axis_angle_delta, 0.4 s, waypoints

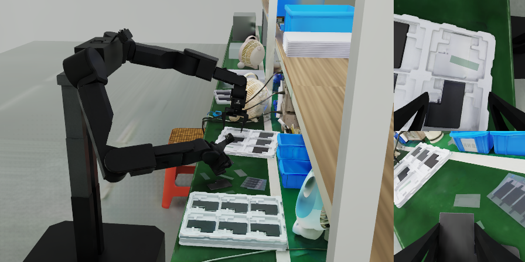R 503 -103 74, 50 67 -55, 57 -73 -37, 43. L 514 274 75, -12 -50 -86, -99 0 14, 78. Camera 579 -1760 805, -11 93 -34, 99 11 0

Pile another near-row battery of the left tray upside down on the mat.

right position: -0.8 -2.6 -2.6; rotation: -0.98 0.10 -0.19 17.8; gripper: 2.9
left position: 1.2 3.6 -1.8; rotation: 0.71 -0.46 -0.54 15.6; gripper: 7.8
